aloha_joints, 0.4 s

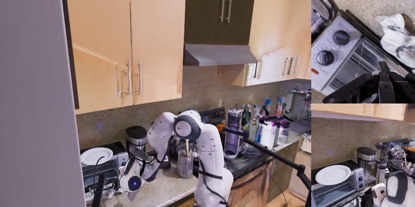R joints 12 13 22 -137 -117 139 105, 540 258 114, 84 -10 -54, -23 82 -52, 0. Camera -437 655 926, 79 -56 -27, -58 -82 0
[0.205, 0.231, 0.387, -2.388, -2.049, 2.421, 1.828, 0.00]

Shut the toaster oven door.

[0.176, 0.313, 0.330, -2.217, -2.187, 2.350, 1.805, 0.00]
